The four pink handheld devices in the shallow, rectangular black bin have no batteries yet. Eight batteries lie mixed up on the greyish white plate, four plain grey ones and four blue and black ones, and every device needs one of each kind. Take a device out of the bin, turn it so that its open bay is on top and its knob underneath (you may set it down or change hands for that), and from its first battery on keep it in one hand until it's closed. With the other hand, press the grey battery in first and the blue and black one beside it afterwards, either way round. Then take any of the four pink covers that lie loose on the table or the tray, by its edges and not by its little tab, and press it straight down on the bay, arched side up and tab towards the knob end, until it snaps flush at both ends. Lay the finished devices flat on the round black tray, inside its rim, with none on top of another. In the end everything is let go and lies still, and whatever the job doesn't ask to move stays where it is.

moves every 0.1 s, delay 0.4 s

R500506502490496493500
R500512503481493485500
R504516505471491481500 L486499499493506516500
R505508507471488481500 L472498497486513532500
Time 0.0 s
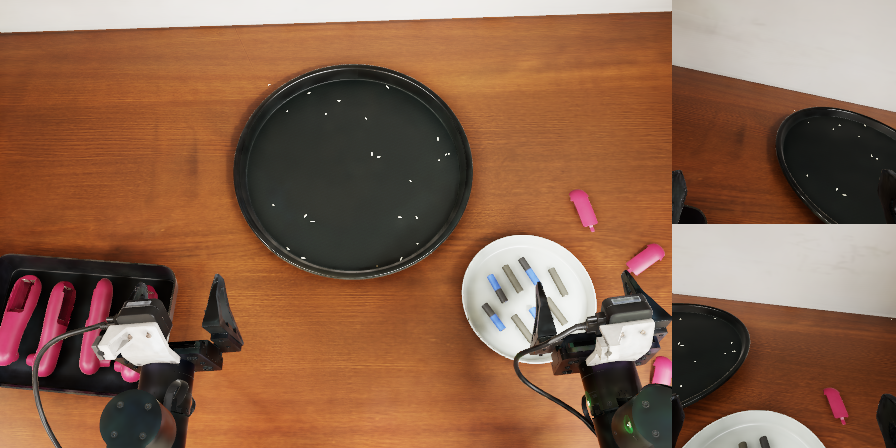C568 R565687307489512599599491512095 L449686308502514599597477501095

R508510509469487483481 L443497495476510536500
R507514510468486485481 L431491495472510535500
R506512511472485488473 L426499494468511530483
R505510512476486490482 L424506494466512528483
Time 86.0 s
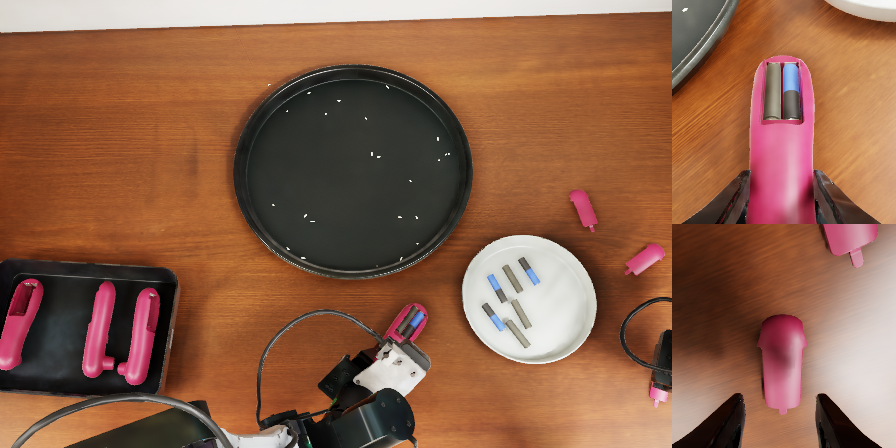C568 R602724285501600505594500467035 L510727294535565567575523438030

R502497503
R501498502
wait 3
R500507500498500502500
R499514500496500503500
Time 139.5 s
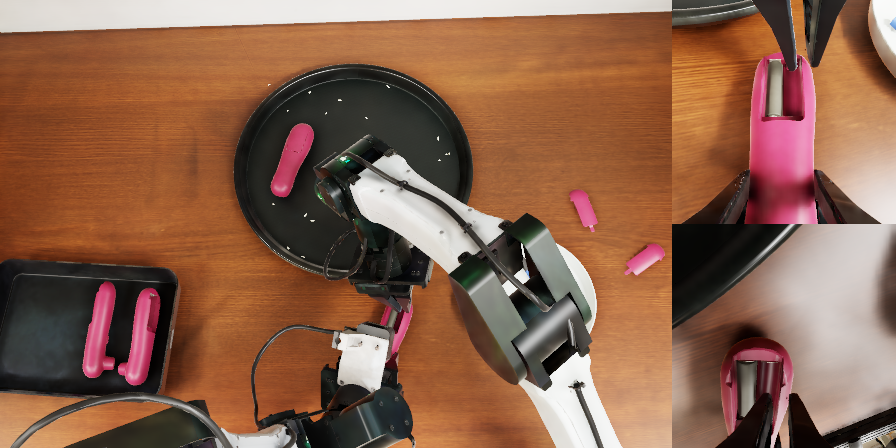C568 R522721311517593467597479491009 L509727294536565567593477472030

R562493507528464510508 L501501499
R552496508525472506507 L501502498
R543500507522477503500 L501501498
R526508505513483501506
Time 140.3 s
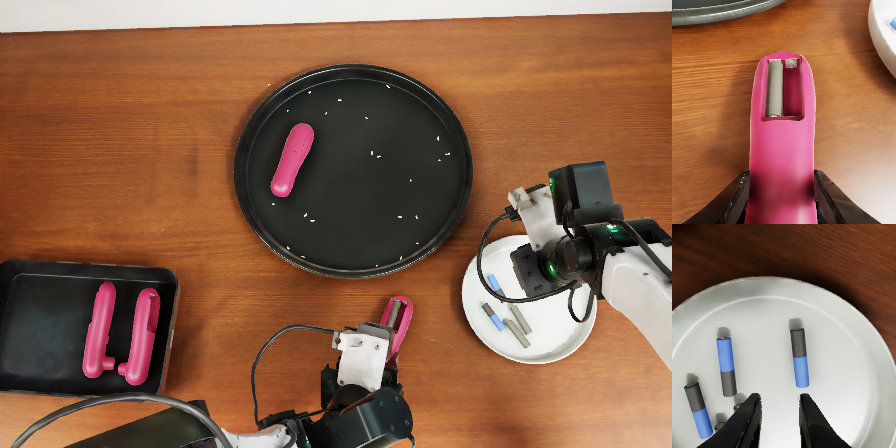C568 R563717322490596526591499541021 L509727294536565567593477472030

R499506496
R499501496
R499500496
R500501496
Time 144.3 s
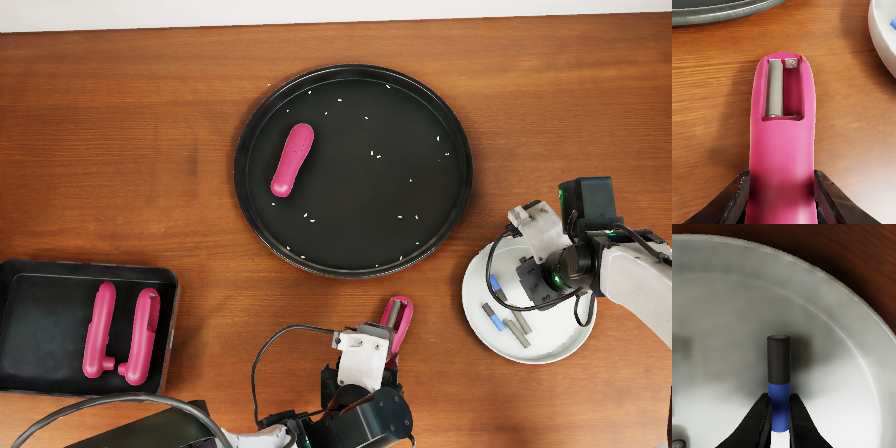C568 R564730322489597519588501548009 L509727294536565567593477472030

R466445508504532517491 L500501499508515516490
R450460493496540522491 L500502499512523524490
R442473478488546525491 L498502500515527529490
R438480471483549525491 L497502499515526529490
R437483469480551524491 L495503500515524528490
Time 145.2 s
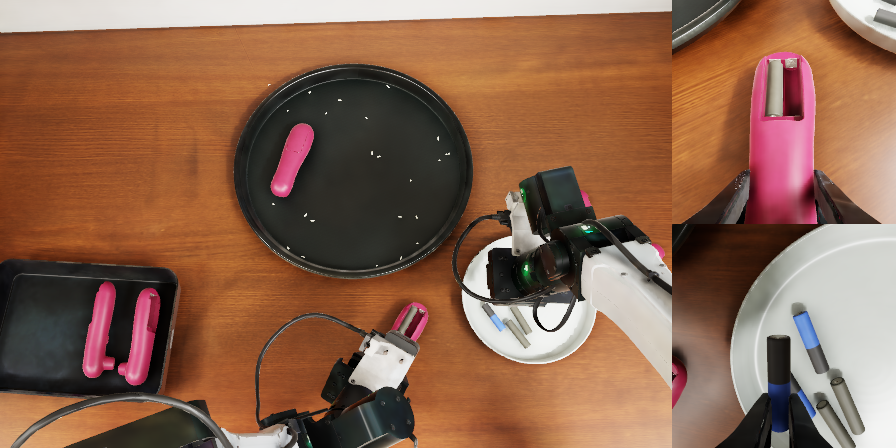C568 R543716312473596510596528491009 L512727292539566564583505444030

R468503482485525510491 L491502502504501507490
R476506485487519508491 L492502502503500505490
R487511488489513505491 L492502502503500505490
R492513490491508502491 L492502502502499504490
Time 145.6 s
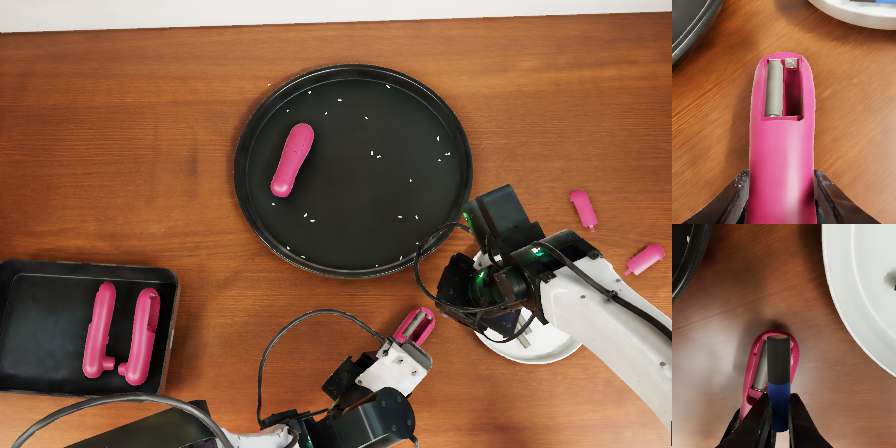C568 R527715305462592505581536453009 L512727292539566564576517437030

R496510491494504501491 L492502502502499503490
R496505492496502501491 L493502502501498503490
R496501493 L493502502501498502490
R496500494 L494502501
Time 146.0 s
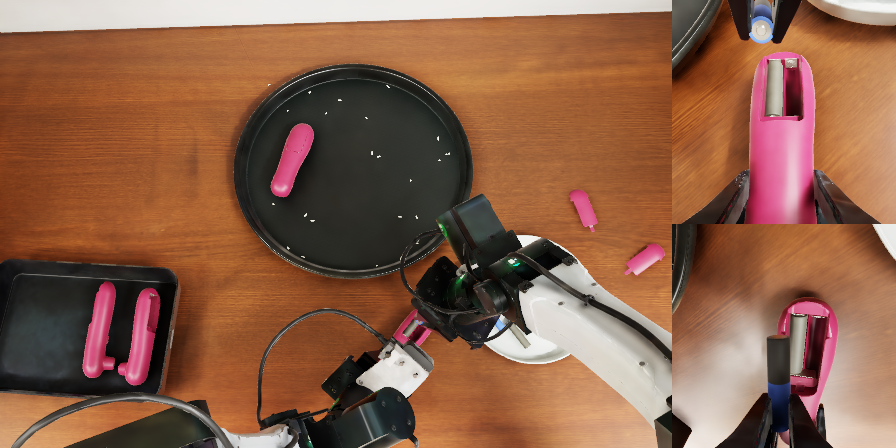C568 R521718303458591502571534438009 L512727292539566564574519436030

R497500494 L494502501
R497500494 L494502501
R498500495 L494502501
R498499496 L494502501
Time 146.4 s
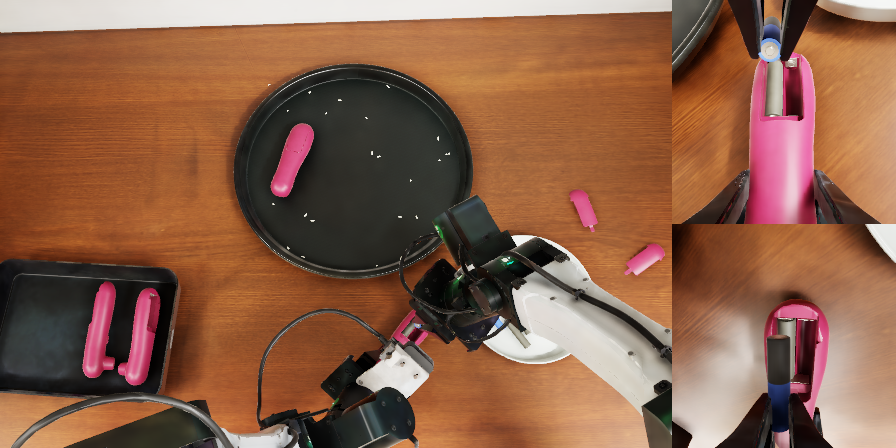C568 R521719303458591500570532436009 L511727293538566565574521436031

R499498499 L494502501
R499498500 L495502501
R500498500 L495502501
R500498501 L495502501
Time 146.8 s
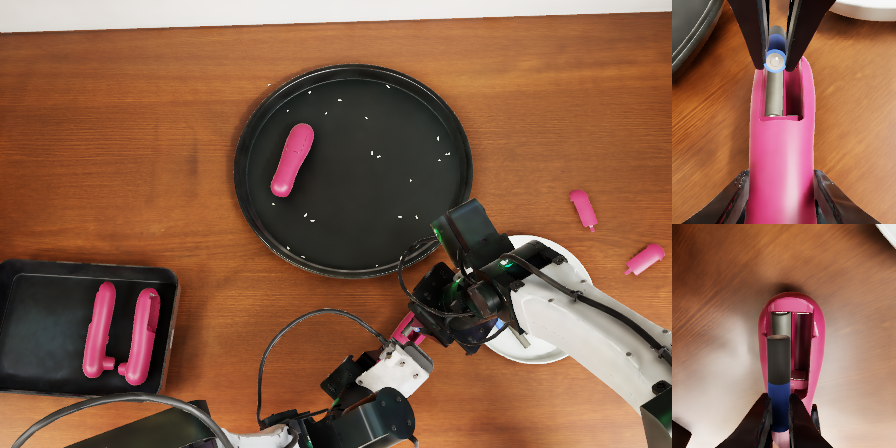C568 R521720301458591499570531435009 L511727293538566565574521436031

R500498501 L495502501
R500497501 L495502501
R500497501 L495502501
L495502500
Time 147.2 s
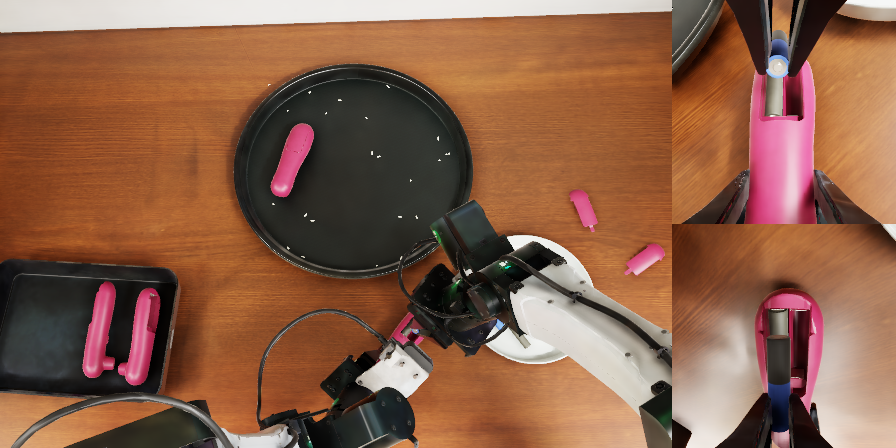C568 R520720301458591498569531435009 L511727293538566565574521436031

L495502500
L495502500
L495502500
R504505498498502498491 L496502500
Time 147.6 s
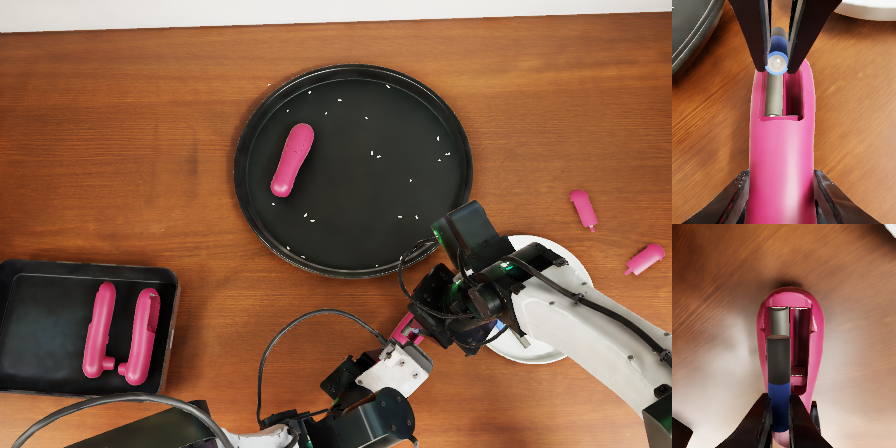C568 R520719301457590499569532435009 L511727293538566565574521436030

R508511495495504495491 L495502500
R506513496495503496491 L495502500
R503515498495503497491 L496502500
R503517498495502497491 L496502500
R503517499496501496491 L496502500
R504515499497501496491 L496502500
R504513501498501497491 L496502500
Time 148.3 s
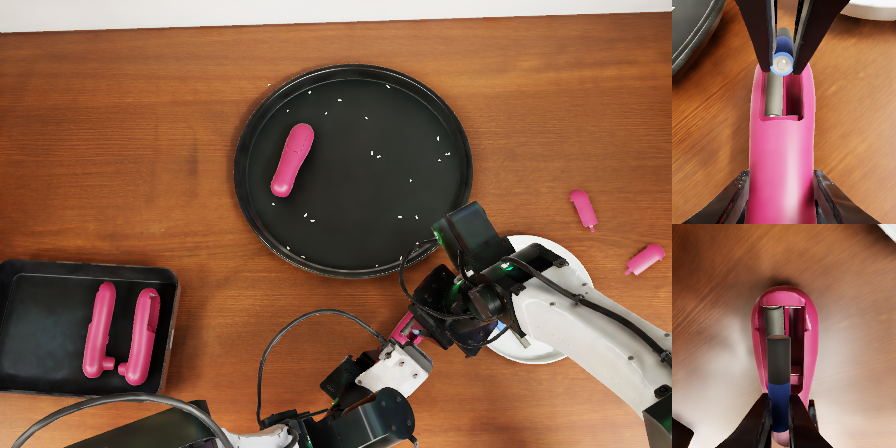C568 R521720301458591499568531434009 L511727293537566565574521436030

R504511500498501497491 L496502500
R504511498498500497491 L496502500
R505511498498501497491 L496502500
R504511498497501497491 L496502500
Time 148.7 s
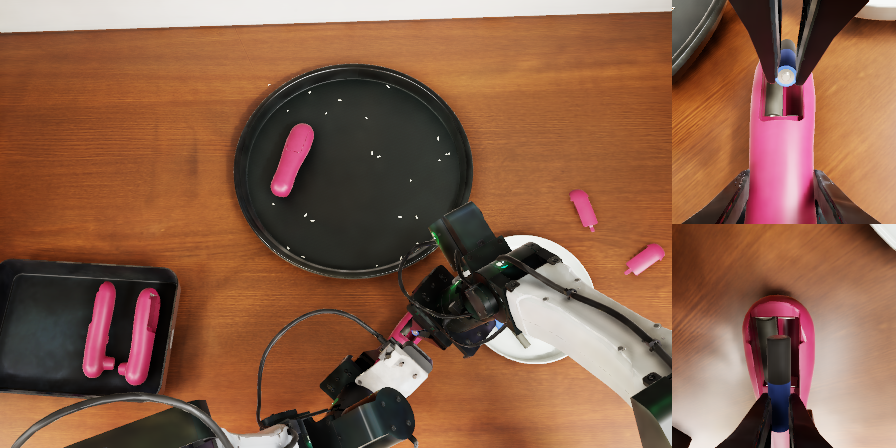C568 R520722301458591498568530433009 L511727293537566565574522436030

R504510499497501496491 L496502500
R503507499498500497491 L496502500
R502503501 L496502500
R502502501 L496502500
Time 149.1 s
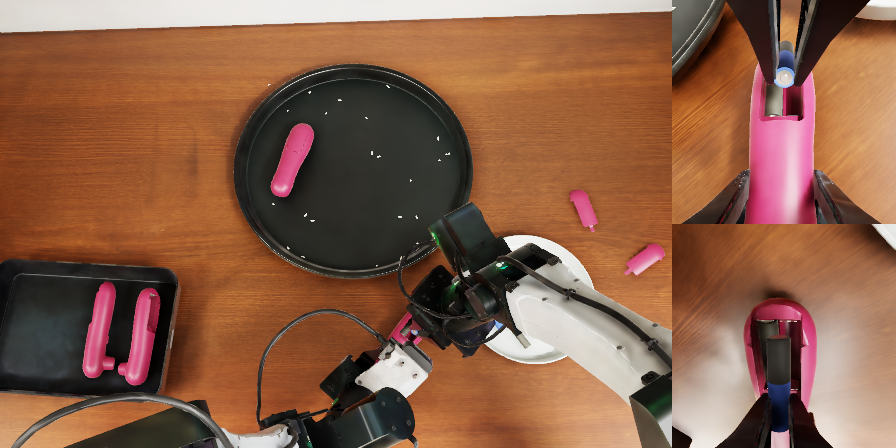C568 R520723301458591497568530433009 L511727293537566565574522436030

R502502501 L496502500
R501501502 L496502500
L496502500
L496502500
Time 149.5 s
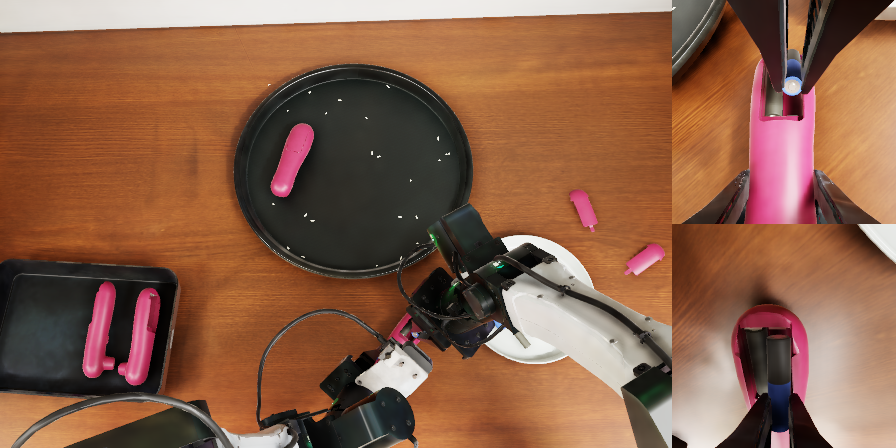C568 R521724301459591496568528433009 L511727293537566565574522436030

L496502500
L496502500
R501499501500500500514 L496502500
R501499501501500500508 L496502500
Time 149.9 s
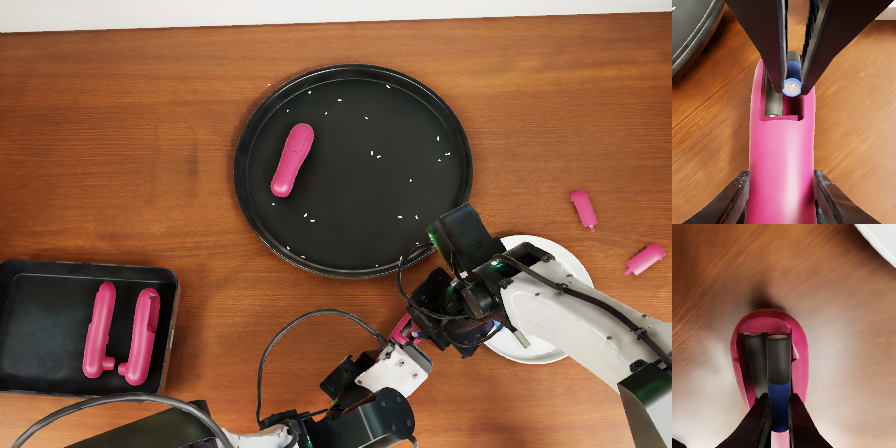C568 R521724301459591496569527433009 L511727293537566565574522436030

R501499501501500500505 L496502500
R498498502 L496502500
R497498501 L496502500
R497498501 L496502500
R497498500 L496502500
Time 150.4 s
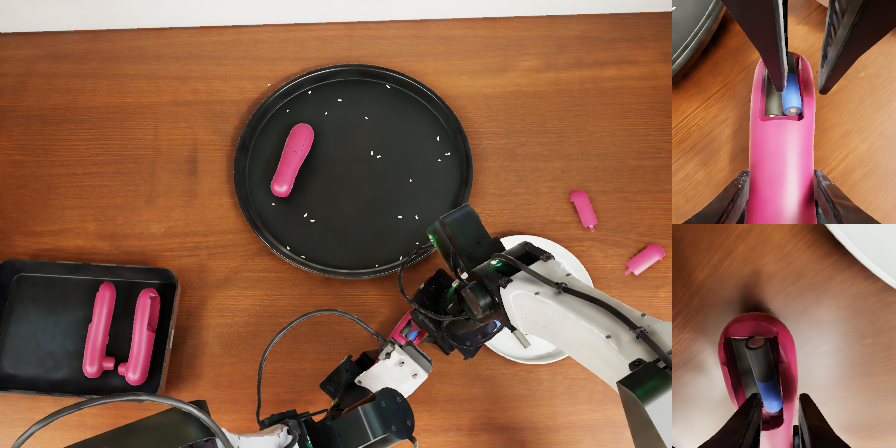C568 R522725300462592495569525432017 L511727293537566565574522436030

R499496498 L496502500
R501495497 L496502500
R502495505503500501493 L496502500
R503496512505501502493 L496502500
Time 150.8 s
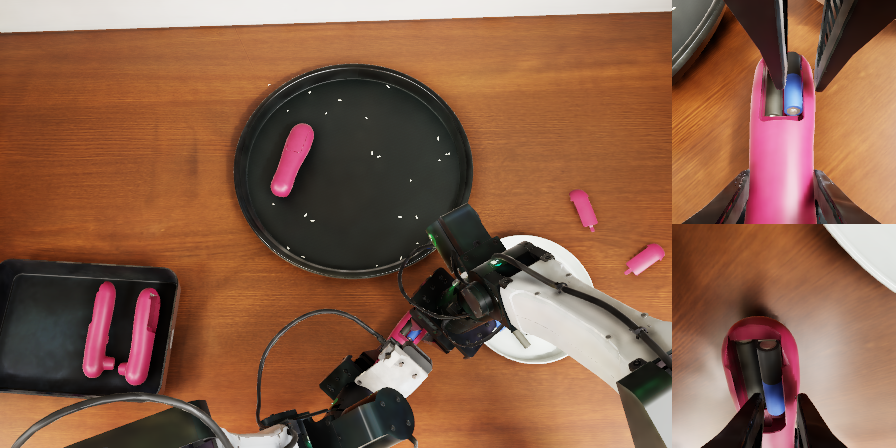C568 R522725301462592496569526432017 L511727293537566565574522436030

R502495512505500502500 L496502500
R502496510504500502500 L496502500
R501496505503500501500 L497502500
R500496504 L497502500
R500497502 L497502500
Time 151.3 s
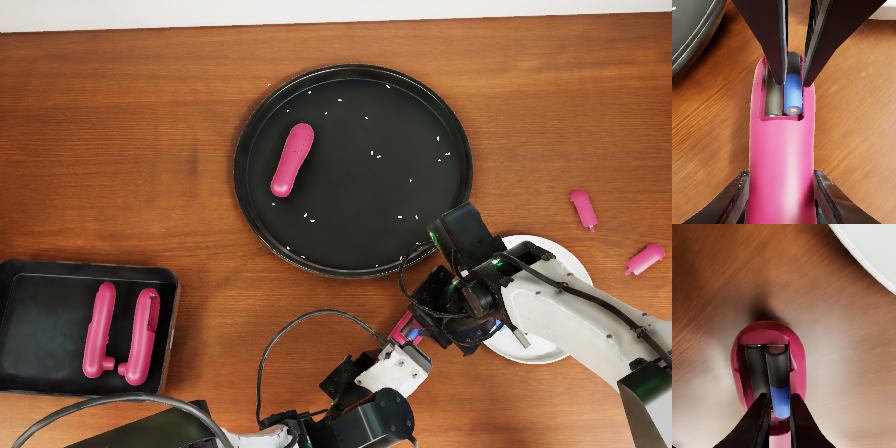C568 R522725303461592499568528433011 L511727293537566566574522436030

R500496502 L496502500
R500496502 L497502500
R501497502 L496502500
R500497502 L497502500
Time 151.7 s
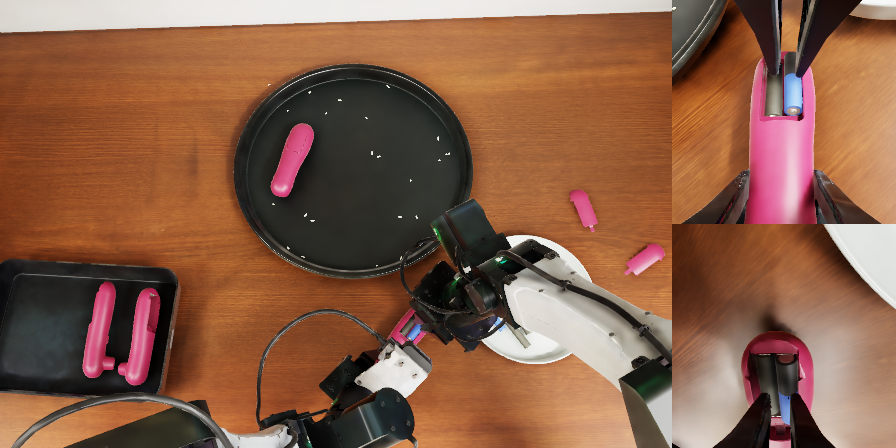C568 R522725304460592500568529433011 L511727293537566566574522436030

R500497501 L496502500
R500498501 L497502500
L497502500
L497502500
L497502500
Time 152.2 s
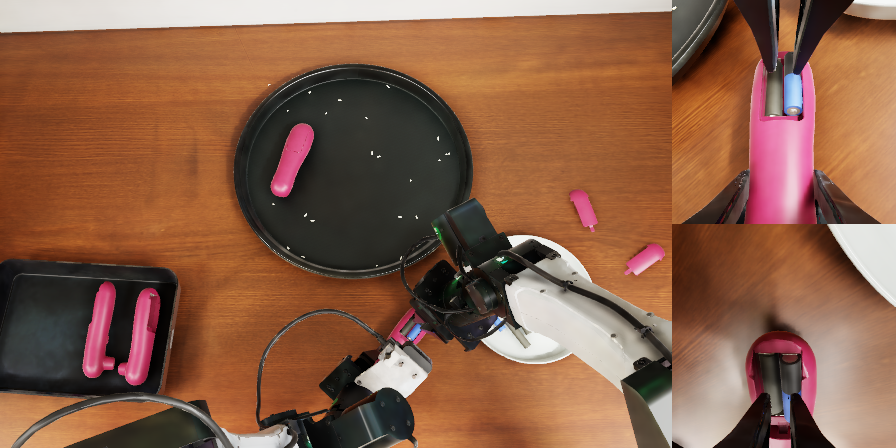C568 R522724304460592501568530433011 L511727293537566566574522436030

R499503500499500501500 L497502500
R497505500498500502500 L497502500
R497504499 L497502500
R498503497 L497502500
R499507495496500500500 L497502500
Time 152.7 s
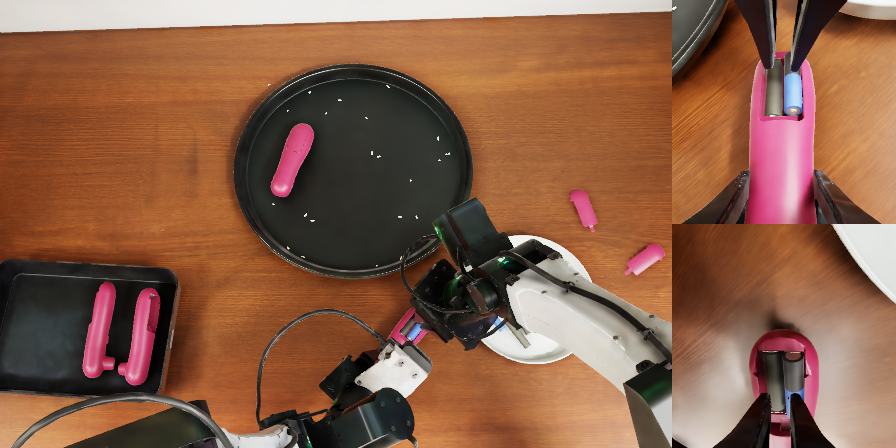C568 R522724304459591501568531433011 L511727293537566566574522436030

R499512494495500500500 L497502500
R499512494495500500500 L497502500
R500512494495500499500 L497502500
R500511493495500499500 L497502500
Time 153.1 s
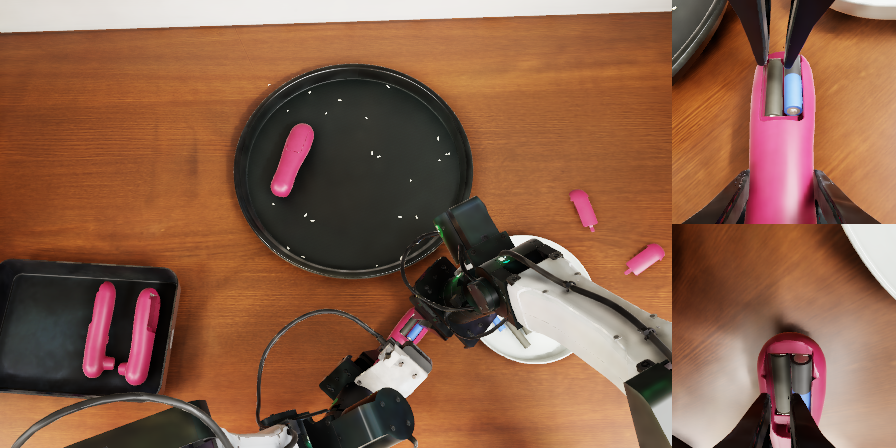C568 R521723305458591502567533434011 L511727293537566566574522436030

R500511494495500499500 L497502500
R500510494495500499500 L497502500
R500510494495500499500 L497502500
R499507495496500500500 L497502500
R499504496 L497502500
R499503497 L497502500
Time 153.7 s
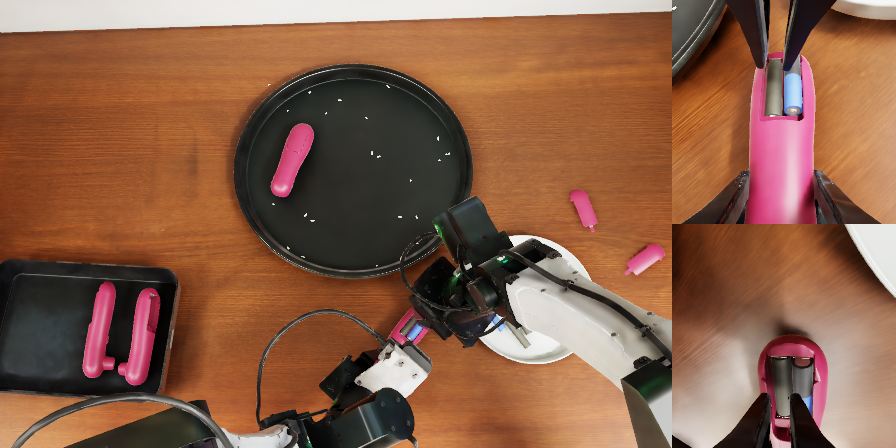C568 R521725305459591501567531433011 L511727293537566566574522436030

R499503497 L497502500
R500503497 L497502500
R500503498 L497502500
R500503498 L497502500
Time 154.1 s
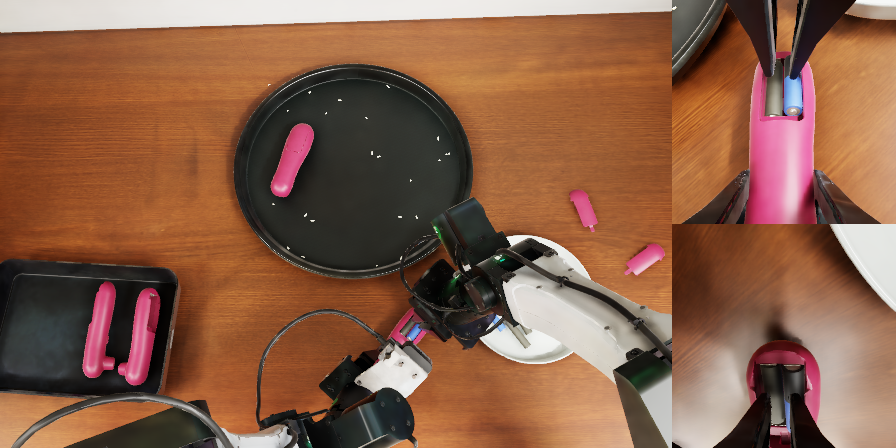C568 R521726305459591500567530433010 L511727293537566566574522436030

R505512491496500497500 L497502500
R510521484493500494500 L497502500
R514529477490500491500 L497502500
R519536470487500488500 L497502500
R518532471488500489500 L497502500
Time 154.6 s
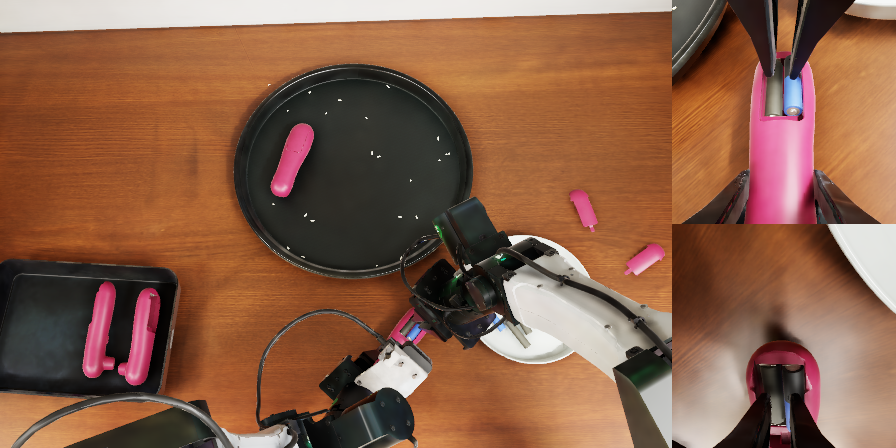C568 R521726305458591499567530432010 L511727293537566566574522436030

R518532472489500489500 L497502500
R517530473489500489500 L497502500
R517529473490500489500 L497502500
R517529473490500490500 L497502500
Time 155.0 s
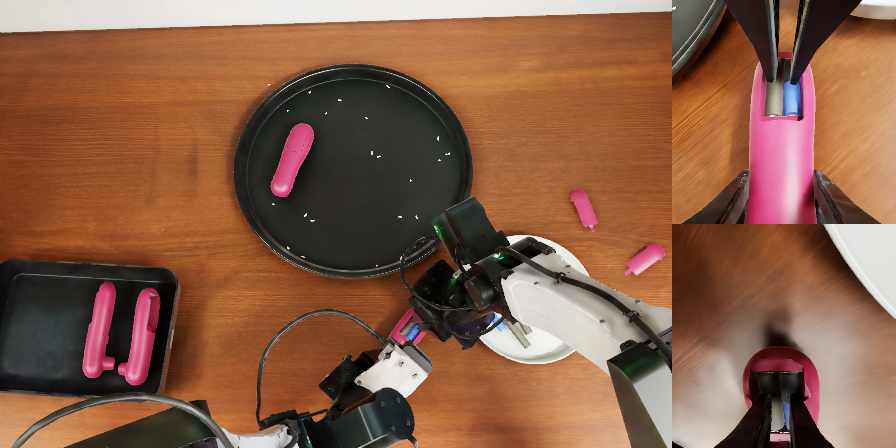C568 R521727305458591498567530432010 L511727293537566566574522436030

R517529473490500490500 L497502500
R517530472490500489500 L497502500
R517530472489500489500 L497501500
R508501495498500497500 L497502500
R498473517507500504500 L497501500
R503473510504500502500 L497502500
R508472502502500500500 L497502500
R506478500502499500500 L497502500
R502486503504499500500 L497502500
R499488507505499501500 L497502500
